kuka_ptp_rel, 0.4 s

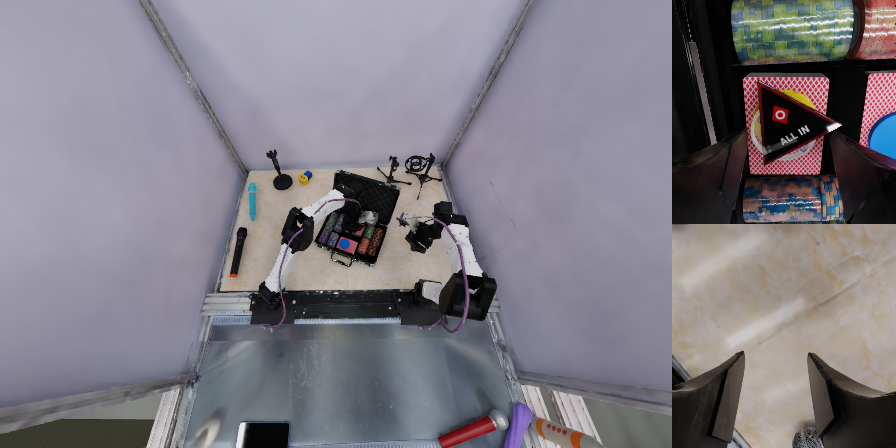R joints -10 67 52 -64 -27 -69, 212 -294 118, 23 43 -87, 88 -48 0, 53. L joints -41 138 121 -65 25 72, 344 -48 42, -20 -40 -90, -90 43 1, 72. Camera -167 5 978, 49 3 -87, -1 -100 -4

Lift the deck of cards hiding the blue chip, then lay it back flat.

R: GRIP(52.5)
L: PTP_REL {A1 -0.02, A2 -0.12, A3 -0.76, A4 0.63, A5 0.01, A6 -0.02}
L: GRIP(72.5)
